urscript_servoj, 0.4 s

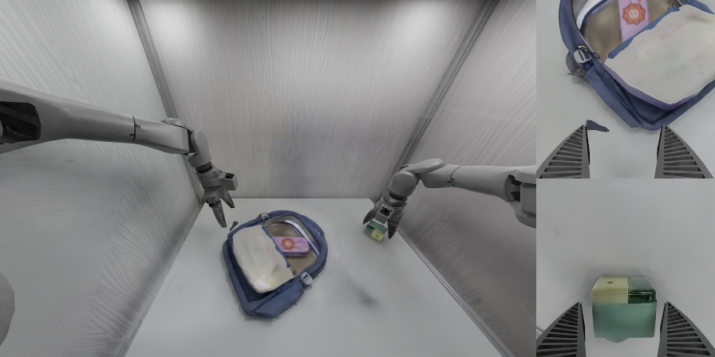R joints 34 -62 -113 -56 -18 37 51, 535 -526 42, 8 -11 -99, 78 63 0, 106. L joints -69 51 135 -104 -40 26 -54, 506 199 179, 1 -19 -98, -99 12 -3, 98. Base. Camera 46 26 675, 83 0 -55, -1 -100 0
servoj([0.5960, -1.0746, -1.9688, -0.9827, -0.3112, 0.6396, 0.8945]) # right
rq_move(29) # right
servoj([-1.2094, 0.8915, 2.3564, -1.8183, -0.7036, 0.4609, -0.9379]) # left
rq_move(47) # left
set_base([0.000, 0.000, 0.0000])

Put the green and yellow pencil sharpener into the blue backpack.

servoj([0.5960, -1.0780, -1.9693, -0.9899, -0.3118, 0.6372, 0.8958]) # right
rq_move(69) # right
